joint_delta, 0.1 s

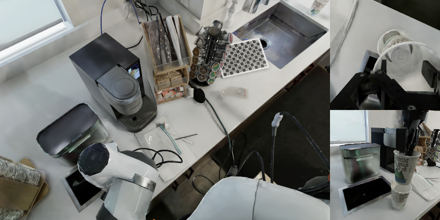R joints 7 -6 25 -120 3 115 10, 439 283 234, 0 0 -100, -34 94 0, 52. Camera 262 240 1015, 34 -30 -89, -65 -76 0

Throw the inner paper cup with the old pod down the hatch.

R499506500506497502498501
